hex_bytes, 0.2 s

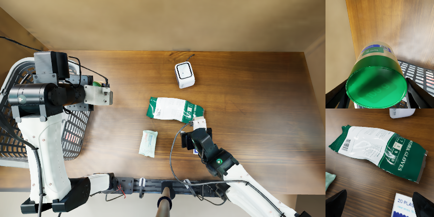R 119 783 181, -22 73 65, 97 11 21, 94. L -252 536 263, 4 87 49, -7 49 -87, 67. Camera 898, -1 94 35, 100 1 0

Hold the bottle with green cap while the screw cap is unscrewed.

86978C82D8878EE78912E93682E8CB7748938EFBCA
